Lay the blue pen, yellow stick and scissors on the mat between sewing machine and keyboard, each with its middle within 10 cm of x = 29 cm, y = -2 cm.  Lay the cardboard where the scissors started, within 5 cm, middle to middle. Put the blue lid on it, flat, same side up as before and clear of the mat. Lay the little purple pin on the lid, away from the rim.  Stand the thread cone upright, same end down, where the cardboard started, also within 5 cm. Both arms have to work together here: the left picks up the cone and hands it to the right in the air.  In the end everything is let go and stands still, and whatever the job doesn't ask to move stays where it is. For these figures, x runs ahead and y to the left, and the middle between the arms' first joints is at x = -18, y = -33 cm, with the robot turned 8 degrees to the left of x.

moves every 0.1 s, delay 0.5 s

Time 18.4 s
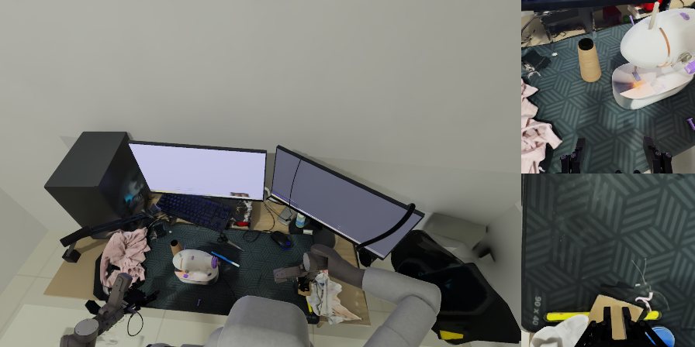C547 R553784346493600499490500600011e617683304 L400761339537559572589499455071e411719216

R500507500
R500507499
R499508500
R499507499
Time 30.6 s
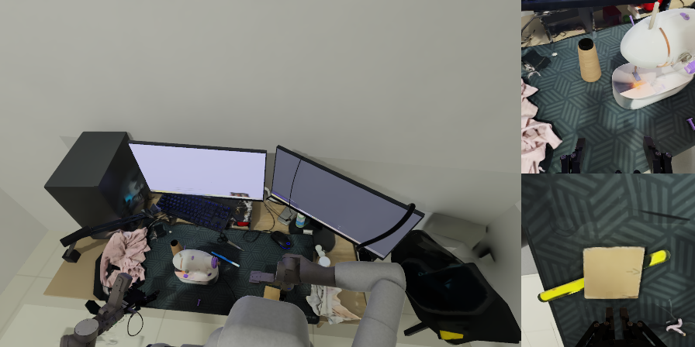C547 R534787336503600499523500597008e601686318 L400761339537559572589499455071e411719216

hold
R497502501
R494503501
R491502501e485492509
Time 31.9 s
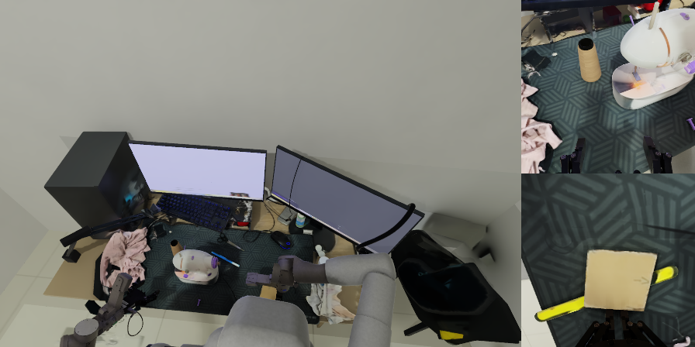C547 R529792337503600499523501597008e592681323 L400761339537559572589499455071e411719216

R492500504500497500500
R498500502
hold
hold
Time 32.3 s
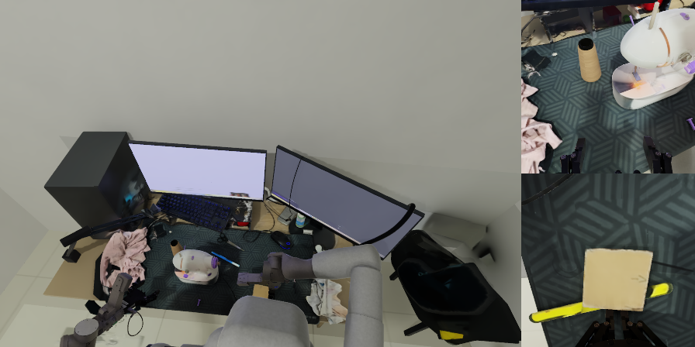C547 R521792339503600499513501599008e581677327 L400761339537559572589499455071e411719216

hold
R503493498500502500518
R506486496501504501517
R503486492503513503511
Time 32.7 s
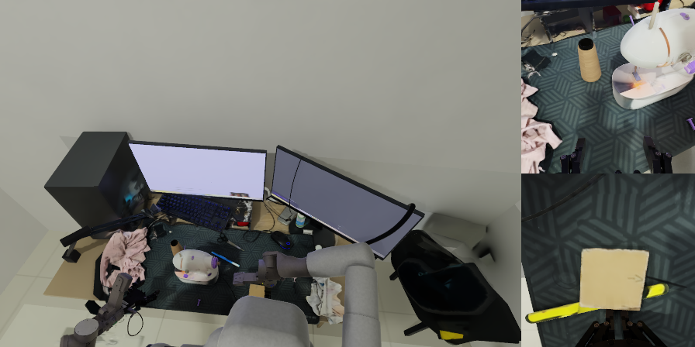C547 R518792341503600499510500600008e577676328 L400761339537559572589499455071e411719216

R500489489505521505500e523505493
R497493482504524507500e520503493
R498493483505525506500
R498493483505525506500
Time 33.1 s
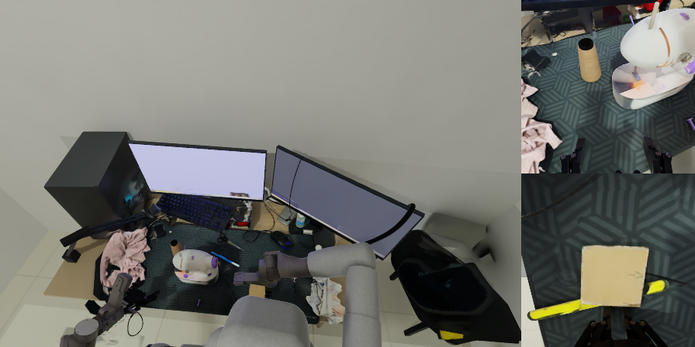C547 R519790340503600499512500599018e579676327 L400761339537559572589499455071e411719216

R498494480505525506500
R498496480505525506500
R497498479505525506500
R497499479504525506500e509528496
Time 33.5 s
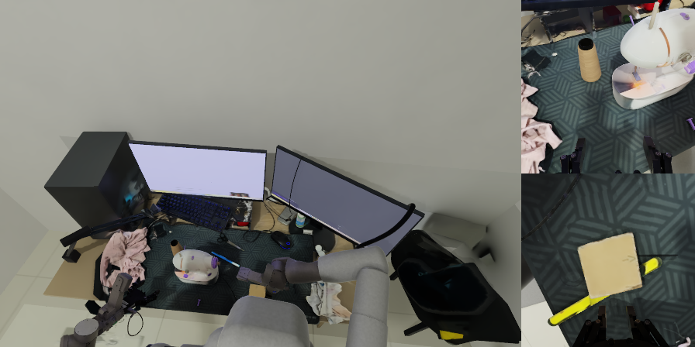C547 R518785336497600507542495590025e587677325 L400761339537559572589499455071e411719216

R497500479504524506500e506531496
R496501479503523506500
R496501480503521506500
R496501483502517505500
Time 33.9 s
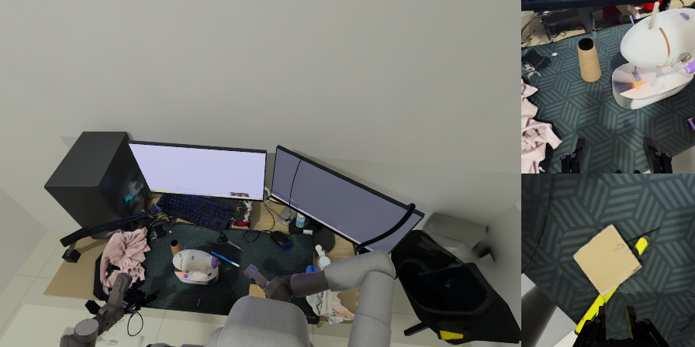C547 R518783331493598519574493566025e592680323 L400761339537559572589499455071e411719216

R497502484501513504500
R498501489501509502500e487498506
R498501491501505501500e486491508
R499499498
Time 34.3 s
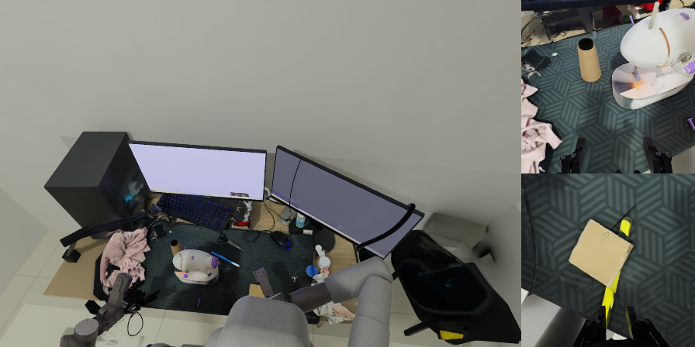C547 R517782325493595529594496535025e593690322 L400761339537559572589499455071e411719216

hold
hold
hold
R500508503
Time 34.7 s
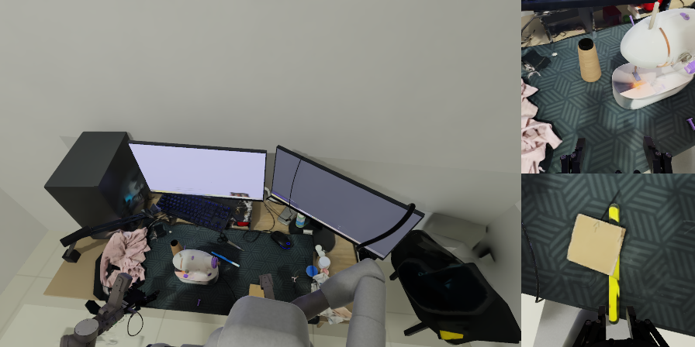C547 R516783320495594533599500516025e590694323 L400761339537559572589499455071e411719216

R499515507
R500518507
R500517505499501500500
R500515503e493500503
R500513501e492498503
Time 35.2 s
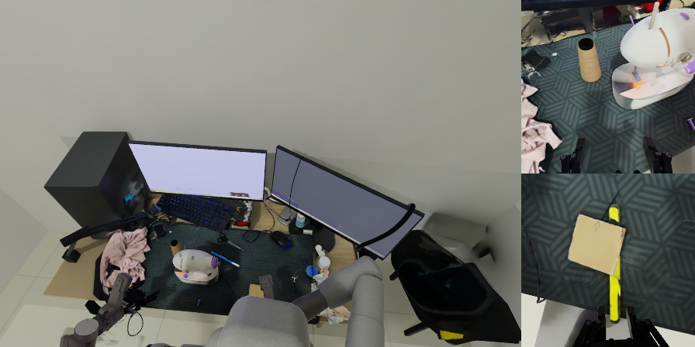C547 R516783320494594534599500516025e588693324 L400761339537559572589499455071e411719216

R500506502
R501503502
R501503501
R501503501
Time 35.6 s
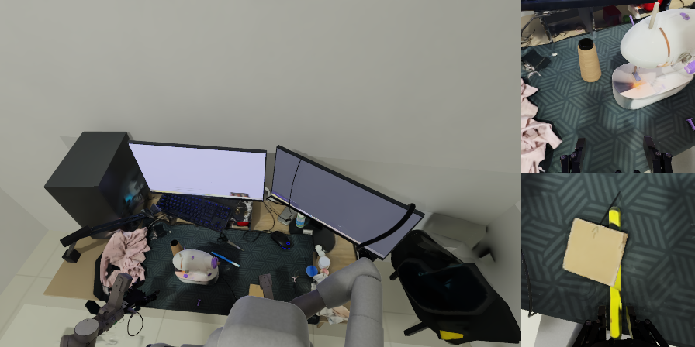C547 R516789323494594534599500515025e588694324 L400761339537559572589499455071e411719216

R501503501
R501503501
R501503501
R501503501
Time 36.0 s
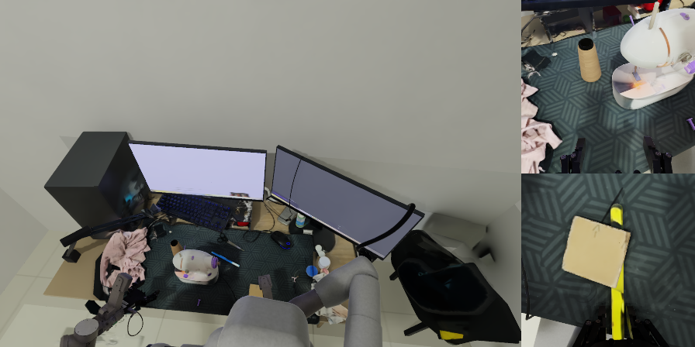C547 R515791323494594534599500516025e586694325 L400761339537559572589499455071e411719216

R501503501500500500474
R501503501500500500474
R500502500499500500486
R501501499499501500487
R501501499500501500487
R501501499500500500487
R502494499
R503487499
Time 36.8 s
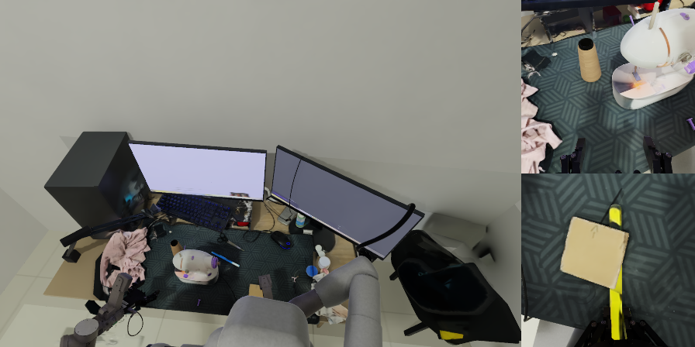C547 R516791324495594534599500516013e586694325 L400761339537559572589499455071e411719216

R514488503
R524493505
R526492510500499500490
R521487514500496500490
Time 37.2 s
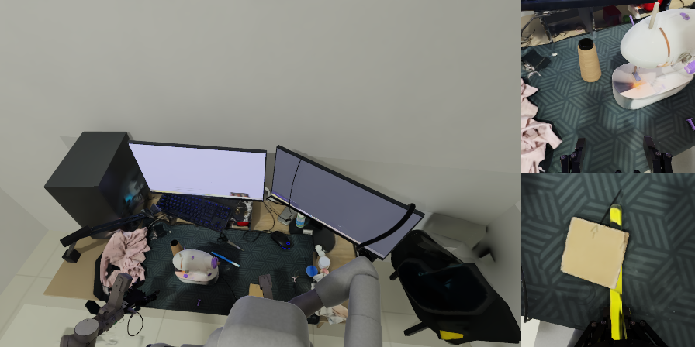C547 R516791324495594534599500515013e587693324 L400761339537559572589499455071e411719216

R504481526501491501490
R489479535502486501490
R474485547503483501490e496493502
R465494551503482501490e487504507
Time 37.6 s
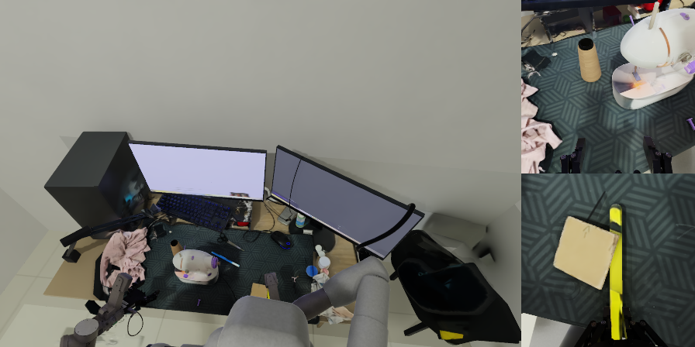C547 R522788324494594533599500517014e593689322 L400761339537559572589499455071e411719216

R460500550502482502490
R460501548502482501490
R461500550502482500490
R460499550502481501490e470509512
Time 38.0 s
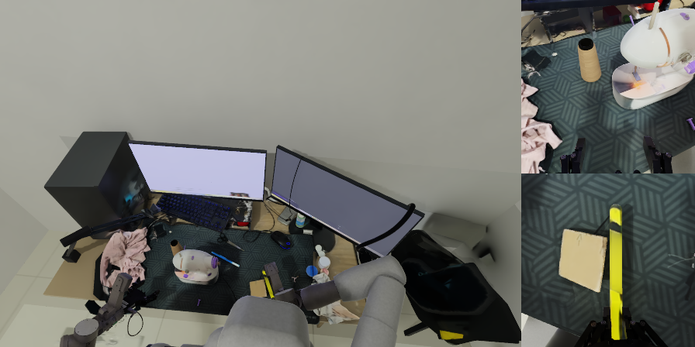C547 R522782334488594531594501534014e598681320 L400761339537559572589499455071e411719216

R461499551502482501490e469513510
R461502547501483501490
R465503541501484501490
R470504536501486501490
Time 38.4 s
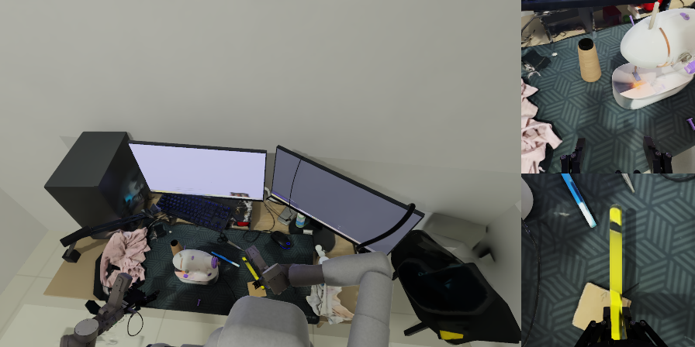C547 R505782353478593528581501559014e589682324 L400761339537559572589499455071e411719216

R478510529501489500490e467515503
R481514525501491500490e470520500
R487517513500495501490
R493516506
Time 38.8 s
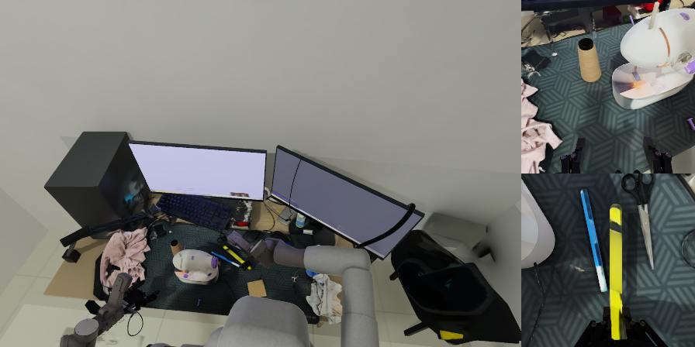C547 R489782372469593522561501580014e575685328 L400761339537559572589499455071e411719216

R498510501
R498503499
hold
hold
